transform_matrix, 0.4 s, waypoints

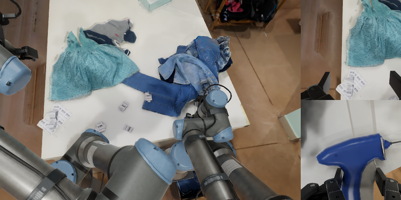R 162 -382 32, -1 0 -100, -47 -88 0, 52. L 376 306 411, 46 1 -89, 1 -100 0, 88. Camera -116 3 977, 43 -17 -89, -19 -98 10
right matrix: 0.884 -0.467 -0.006 0.162 -0.467 -0.884 -0.002 -0.382 -0.005 0.005 -1.000 0.032; gripper: 0.052
left matrix: 0.885 0.011 0.465 0.376 0.008 -1.000 0.009 0.306 0.465 -0.004 -0.885 0.411; gripper: 0.088

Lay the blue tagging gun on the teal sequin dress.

right matrix: 0.907 -0.420 -0.003 0.183 -0.420 -0.907 -0.003 -0.361 -0.001 0.004 -1.000 0.153; gripper: 0.013
